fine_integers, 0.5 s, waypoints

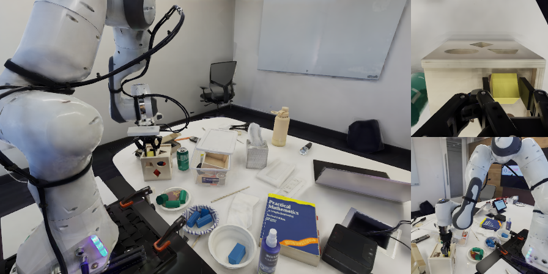R 387 357 145, 0 0 -100, -75 66 0, 39. Camera -25 -455 650, 63 64 -43, 71 -71 -2
38696,35653,14452,13023,-28569,49,3942

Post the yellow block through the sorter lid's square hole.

38779,35720,14841,13076,-28590,59,3894
